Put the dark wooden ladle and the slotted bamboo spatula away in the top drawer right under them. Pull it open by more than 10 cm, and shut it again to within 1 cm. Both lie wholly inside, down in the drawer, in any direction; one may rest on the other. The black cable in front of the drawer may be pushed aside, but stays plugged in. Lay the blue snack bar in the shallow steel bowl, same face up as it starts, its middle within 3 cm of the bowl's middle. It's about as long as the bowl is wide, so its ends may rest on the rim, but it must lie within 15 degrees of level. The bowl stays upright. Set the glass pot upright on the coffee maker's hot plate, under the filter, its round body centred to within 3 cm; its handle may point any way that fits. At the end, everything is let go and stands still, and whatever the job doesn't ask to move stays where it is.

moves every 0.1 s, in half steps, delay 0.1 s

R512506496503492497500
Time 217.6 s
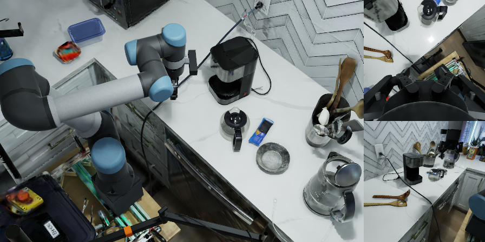C559 R492838488496600500507500400085

R524512488505486496500
R555528473511466491500
R576540464516452487500
R600554452522436482500
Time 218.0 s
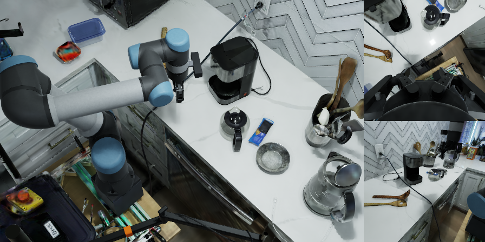C559 R498841485500600504521504402085

R606558450523432481500
R612560445525428480500
R612560448525428480500
R612562448526428481500
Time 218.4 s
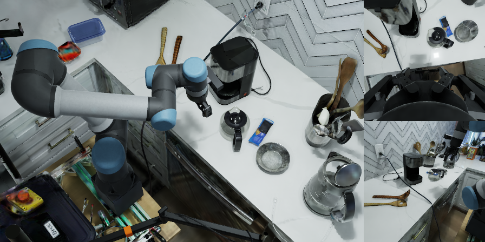C559 R518851476508598520561511421085

R612562448526428481500
R611562446525428480500
R612560448525428480500
R606556450523432481500
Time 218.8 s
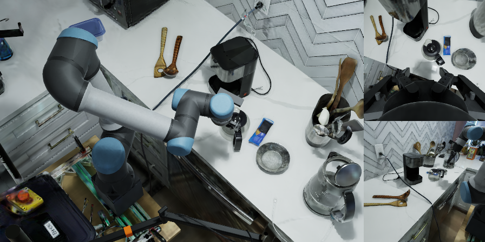C559 R539861466506592538591511459085

R603552452522434482500
R585544459519446485500
R570538466516456487500
R544524477512472493500
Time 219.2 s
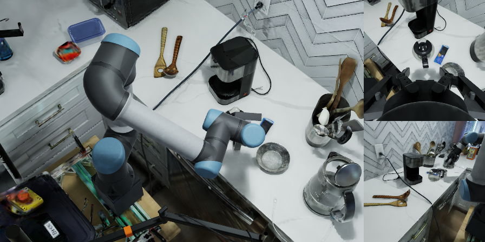C559 R557870457498586551600503498085

R530516486509482495500
R512506496504492499500
R504504499
hold
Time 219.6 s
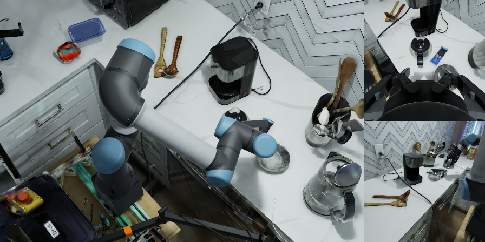C559 R562873455495584554600500509085

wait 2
R494510505494500499500
R489518512489500499500
R481536524477500498486
R472546533470500498486
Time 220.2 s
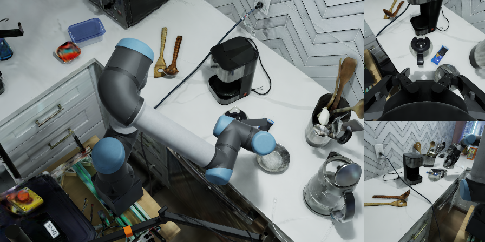C559 R561875456495586550600500509084

R472554536470500498478
R474554531476500499490
R485552525486500499483
R491552520494500499492
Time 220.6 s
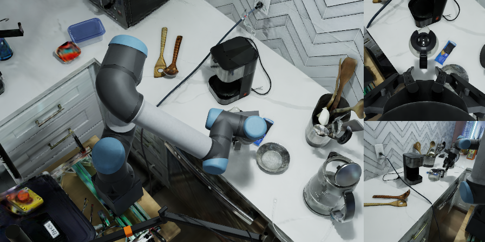C559 R557884462497593536600500509060

R496538514498500501490
R495528509
R495514507
R497510503
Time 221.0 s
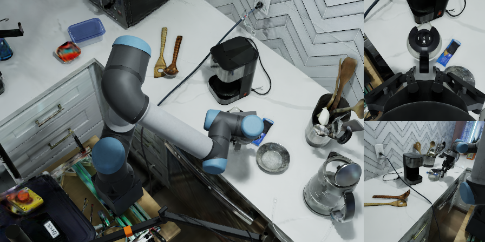C559 R557890464497594535600500509050

R497504503
R496502501
R496502501
hold
hold
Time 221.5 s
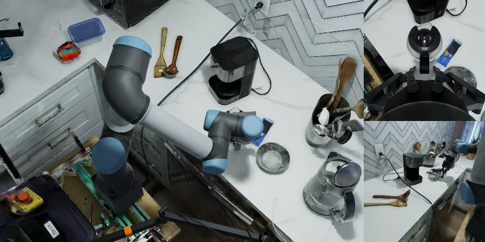C559 R556891465496594534600501509050

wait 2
R500500500499500498460
R500500500499500498460
R500500500500500500460
R500498500500500500467
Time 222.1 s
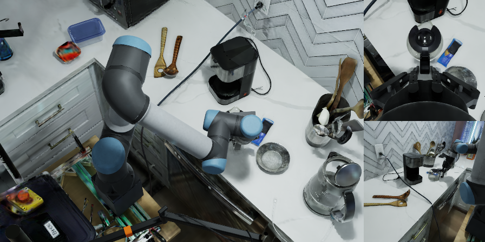C559 R556891465497594534600500509029

R500498500500500500475
R503500500502500499475
R502500499500500500475
hold
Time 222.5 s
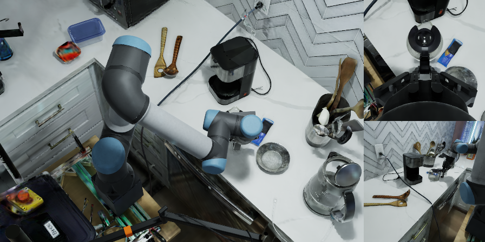C559 R556891465497594534600500509025

hold
hold
hold
R501490502
R501480502
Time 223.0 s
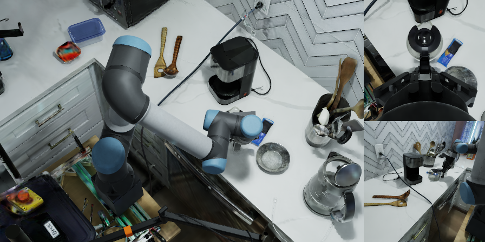C559 R556891464496594534600501509025

R501456502
R500440500
R489436506502504499490
R478444510502508499490
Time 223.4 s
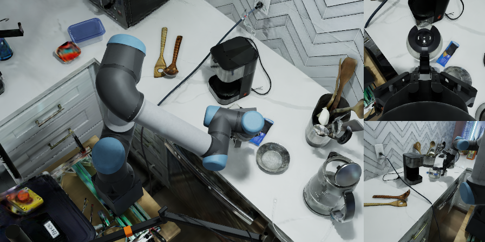C559 R556884465496594534600501509025

R452464521502516499490
R433478529500522500490
R415492538500526500490
R410494542500528500490
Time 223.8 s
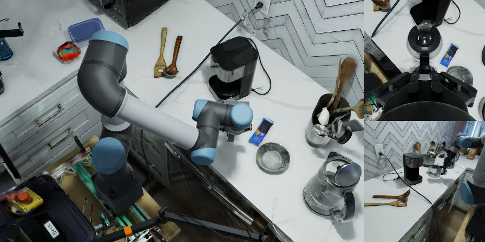C559 R547878468500594534600501498025

R409498543502528499490
R409498543502528499490
R410500545502528499490
R410500545500530500490
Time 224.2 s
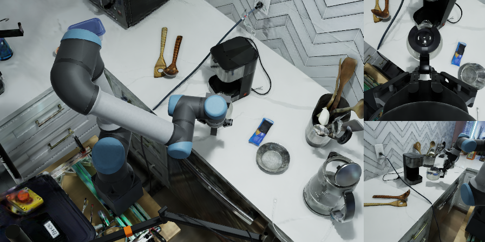C559 R530877475506594534598500481025

R420500554500534500490
R430500562500538500490
R442502578500542500490
R449502583500546500490
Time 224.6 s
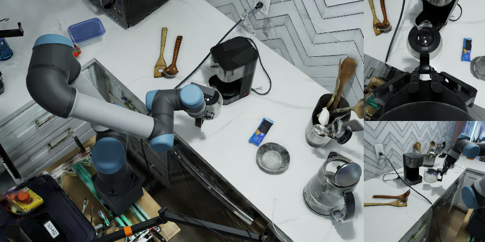C559 R517877486514594532591500460025

R456502579500542500490
R460502571500538500490
R471504550500526500490
R481504534500520500490
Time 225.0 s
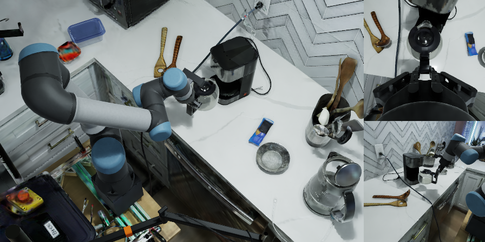C559 R509877499521594527578500438025

R493502513500510500490
R497502505
hold
hold
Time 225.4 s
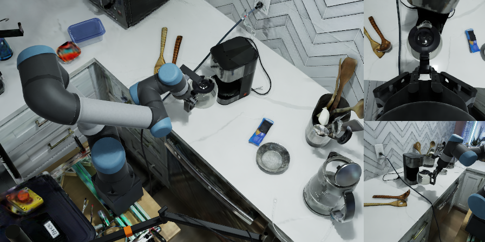C559 R507878502523594526574501433025

R509500508
R517502517
R531502532
R539502538500498497490
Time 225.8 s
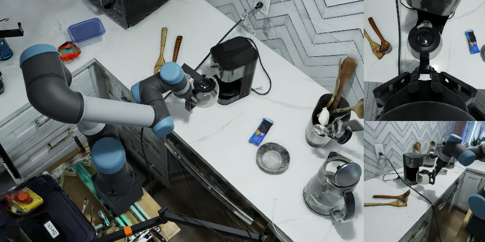C559 R509878504523594526574501433025

R546502540
R549502538
R552502532
R555500527
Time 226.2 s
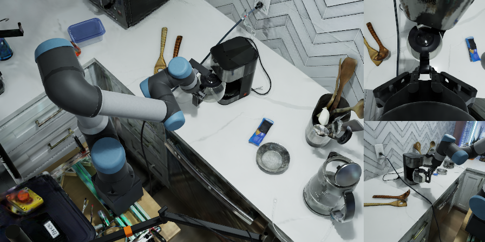C559 R517879511523594526575500434025

R553500524
R553498524
R543498524
R536498525
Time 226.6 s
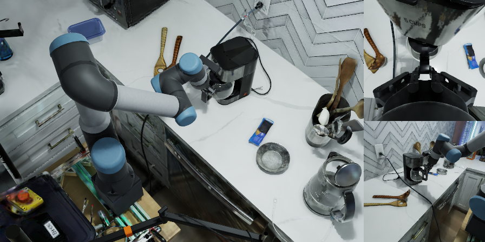C559 R526879516523594526575500434025

R523502522
R520502518
R510506510
R507508505
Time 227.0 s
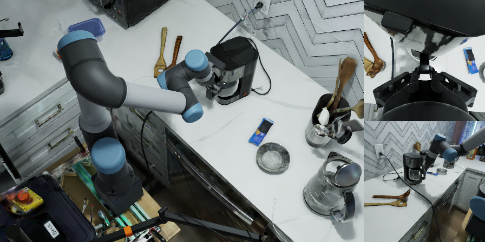C559 R530879519523594526575500434025

R501506502
hold
hold
hold
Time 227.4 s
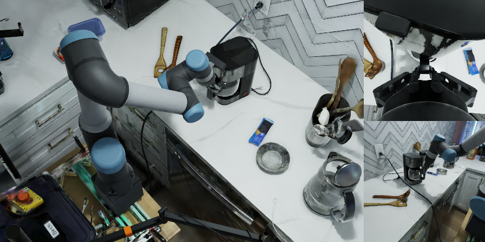C559 R531880520523594526575500434025

R499500498502502499530
R499500498502502499530
R500498500500500500530
R500498500500500500521
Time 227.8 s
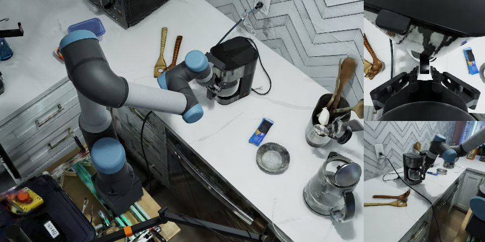C559 R531880519524593527574500433040

R500498500500500500509
hold
R494490492
R486482483
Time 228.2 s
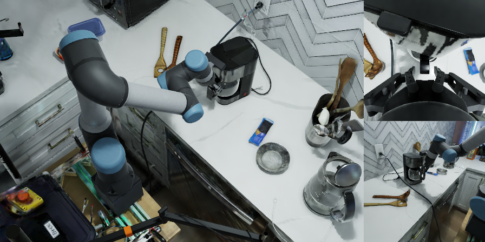C559 R530880519524593527574500433055

R478466466
R475458456
R500464446498498504511
R527476442497496505511
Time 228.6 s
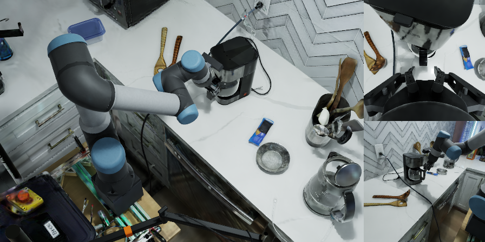C559 R527874513524593526574500433056

R575500437492492509520
R601512434489492509510
R624530438488490510511
R627538441486490511500
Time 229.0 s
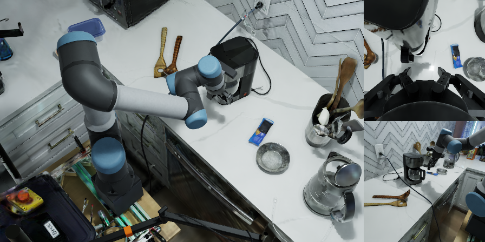C559 R540874502518596522577500436076

R632548444486490511505
R632550444484490513500
R625548448485490510505
R616544449485490510500
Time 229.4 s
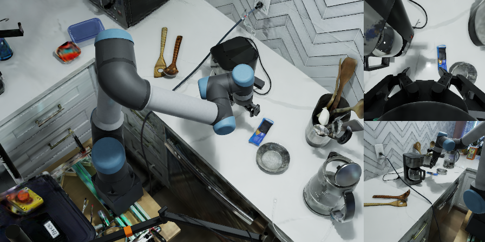C559 R564882492510598514581500442081

R595536459489492509500
R579532464491494508500
R551522477494496505500
R535516482495498504500
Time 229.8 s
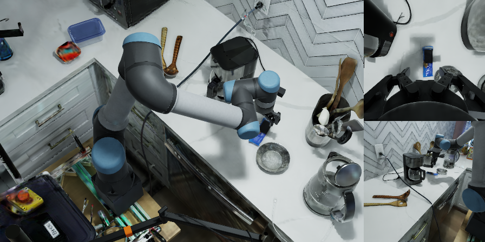C559 R581888485505600507584500446083

R515508490
R508506494
R502504496
R502504496
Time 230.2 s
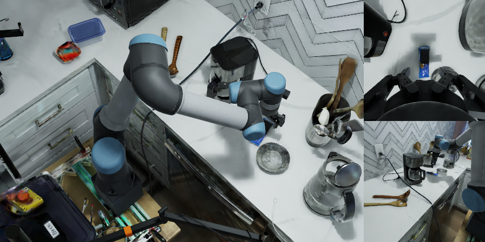C559 R584889484504600506584500446083

hold
hold
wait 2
R500516500
R498530501
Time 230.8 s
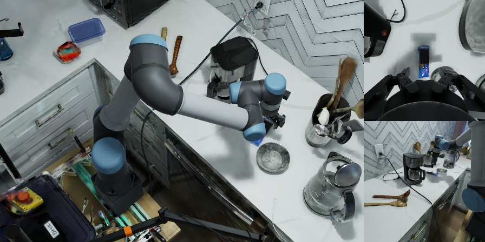C559 R584889484504600506584500446083

R496560501500500500492
R494578499500502500492
R493582501500502500490
R496570501
